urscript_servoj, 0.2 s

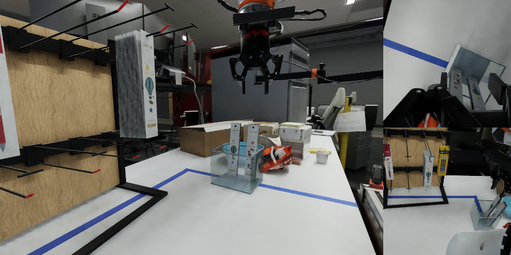R joints -13 -26 -13 -146 -1 116 45, 340 -157 290, -6 12 -99, 94 34 -1, 53. Camera 191 398 267, 54 -83 -13, -84 -54 -2
servoj([-0.2352, -0.4484, -0.2341, -2.5512, -0.0197, 2.0171, 0.7862])
rq_move(98)

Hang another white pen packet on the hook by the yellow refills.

servoj([-0.2641, -0.3358, -0.2735, -2.5069, 0.0382, 2.0819, 0.8645])
rq_move(97)
